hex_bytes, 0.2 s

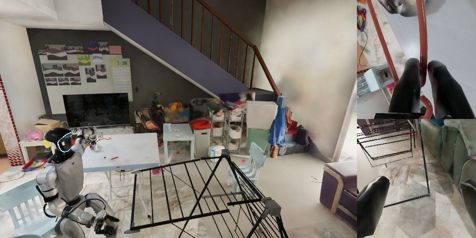R -371 891 783, 95 31 -6, -9 10 -99, 72. L -822 745 1563, -35 81 47, 76 54 -37, 7. Camera 907, 0 31 95, 100 0 0

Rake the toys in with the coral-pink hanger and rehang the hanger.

8008008008008008000007C07C98158217F4809FFF
